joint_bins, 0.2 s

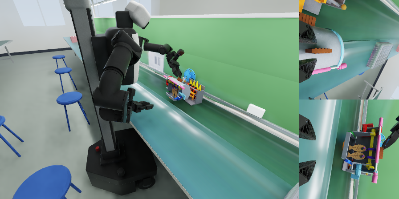R joints 40 -60 50 -117 0 -28 -45, 155 -126 99, 86 41 -29, 45 -89 7, 40. L joints -62 53 -69 -93 67 36 -49, 450 49 221, -6 -89 -45, -89 -16 43, 28. Camera -78 -940 647, 23 83 -51, 96 -27 0

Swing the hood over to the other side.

128 128 128 128 128 128 128 113 129 125 127 129 128 128 130 72
